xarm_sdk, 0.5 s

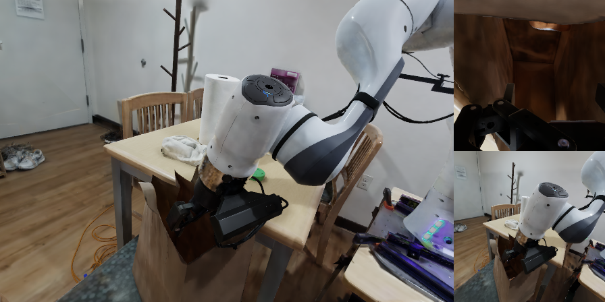R 412 562 34, 34 -5 -94, 14 99 0, 87. Camera 131 839 395, 58 -71 -40, -72 -68 16
arm.set_servo_cartesian([411.6, 561.8, 33.9, -179.8, 20.1, 172.1])
arm.set_gripper_position(843)

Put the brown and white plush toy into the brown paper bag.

arm.set_servo_cartesian([411.9, 560.5, 138.6, -179.5, 9.5, 172.1])
arm.set_gripper_position(850)
